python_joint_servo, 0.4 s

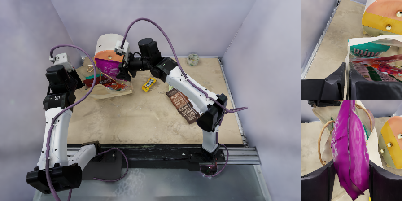R joints 46 113 119 -25 -32 -16, 333 158 341, 17 94 -29, 98 -16 8, 51. L joints 10 58 62 -28 -6 -6, 326 376 292, 87 26 -41, 31 -95 5, 4. Camera -108 12 857, 48 0 -88, 0 -100 0
right.servo_j([0.802, 1.966, 2.074, -0.442, -0.557, -0.274])
right.gripper.move(0.051)
left.servo_j([0.170, 1.019, 1.086, -0.481, -0.106, -0.109])
left.gripper.move(0.004)

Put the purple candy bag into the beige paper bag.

right.servo_j([0.796, 2.038, 2.143, -0.522, -0.567, -0.342])
right.gripper.move(0.045)
left.gripper.move(0.000)
